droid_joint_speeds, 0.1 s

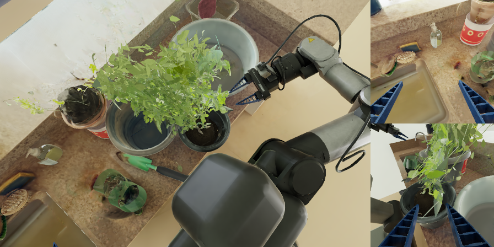R joints 54 -77 -37 -92 17 -83 -14, 220 -370 223, 38 86 -34, 90 -43 -10, 48. L joints 16 52 54 -123 -87 -77 -65, 344 407 252, 75 -31 -58, -40 -91 -3, 101. Camera 132 4 1018, 19 -22 -96, -75 -66 0

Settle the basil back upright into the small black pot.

done
